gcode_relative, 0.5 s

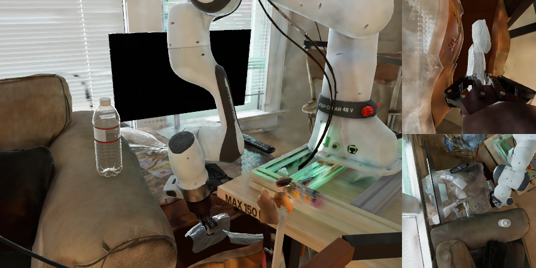R 265 202 146, 3 -30 -95, -96 26 -11, 26. Camera -329 780 781, 68 -63 -36, -68 -73 0

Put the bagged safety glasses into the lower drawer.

G91 G1 X3.3 Y1.1 Z-46.5 A0.5 B-0.8 C-0.7 S0.1
